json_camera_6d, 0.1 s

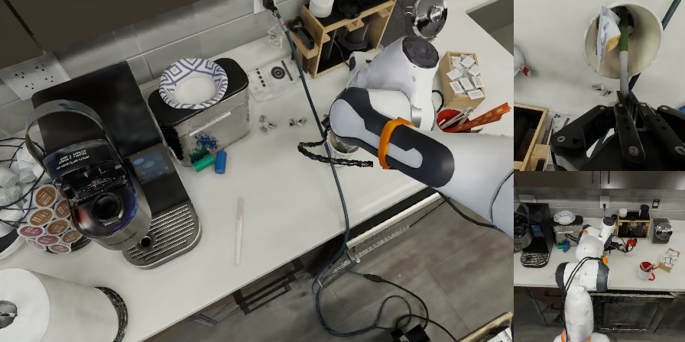R 184 -128 903, -25 21 95, -70 64 -32, 10. Camera 902, 0 -43 -90
{"arm": {"position": [0.184, -0.128, 0.903], "rotation": [0.671, 0.741, 0.013, -0.699, 0.639, -0.321], "gripper": 0.010}}

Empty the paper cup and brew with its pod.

{"arm": {"position": [0.184, -0.128, 0.903], "rotation": [0.672, 0.740, 0.005, -0.699, 0.637, -0.323], "gripper": 0.000}}
